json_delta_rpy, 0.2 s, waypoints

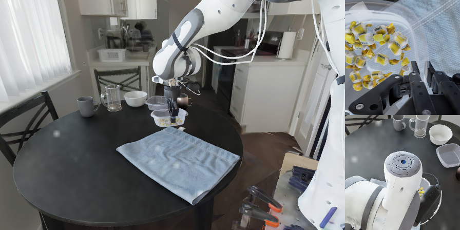R 596 -102 120, 1 -2 -100, -74 67 -2, 15. Camera 133 572 507, 52 -75 -41, -82 -57 0

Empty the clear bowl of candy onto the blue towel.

{"arm": {"position": {"x": -35.3, "y": 42.5, "z": 30.0}, "rotation": {"roll": 9.2, "pitch": 9.8, "yaw": -16.3}, "grip": 0.01}}
